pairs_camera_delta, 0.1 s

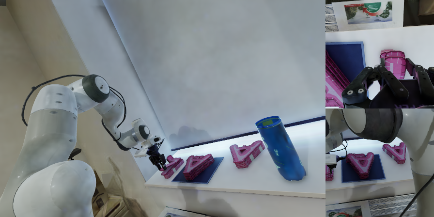R -3 378 954, 46 89 2, -60 30 74, 49. Camera 421, -45 -89 -2

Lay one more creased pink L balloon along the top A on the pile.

position x=-11 y=-44 z=+7 rotation rx=-0.1 ry=+0.1 rz=+0.4 grip=-41
